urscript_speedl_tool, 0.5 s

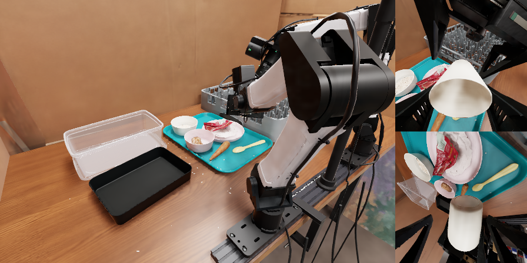R 184 286 728, -50 82 -27, 84 38 -40, 93. L 170 296 683, 24 43 87, 96 -1 -26, 73. Camera 475, 0 50 87, 100 1 0

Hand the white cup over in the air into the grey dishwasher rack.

speedl(in_tool([-0.001, 0.000, 0.027, -0.01, -0.02, 0.00]), a=5) # right
rq_move(1) # right
speedl(in_tool([0.000, 0.000, 0.000, 0.00, 0.00, 0.00]), a=5) # left
rq_move(166) # left
